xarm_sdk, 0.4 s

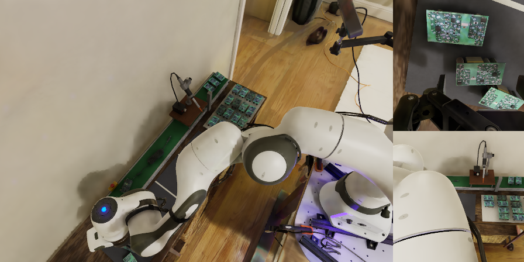R 566 504 38, -5 17 -98, -98 -21 1, 88. Camera 311 430 993, 27 -43 -86, -85 -53 0
arm.set_servo_cartesian([565.9, 504.2, 38.1, 179.2, 10.0, -78.1])
arm.set_gripper_position(850)

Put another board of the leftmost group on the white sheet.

arm.set_servo_cartesian([567.2, 502.9, 21.3, 179.7, 10.0, -78.2])
